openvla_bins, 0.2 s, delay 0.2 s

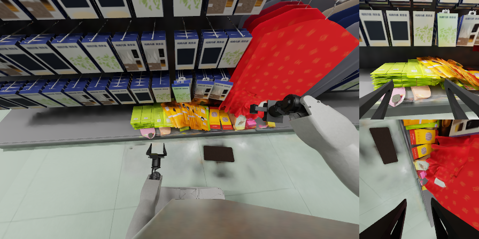R 455 -25 609, 17 14 97, 16 -98 12, 45. L -160 184 820, -1 -91 41, 100 -1 0, 89. Base. Camera 1038, 0 -54 -84

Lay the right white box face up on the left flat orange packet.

128 128 128 128 128 128 130 128 128 128 128 128 128 253 135 132 128
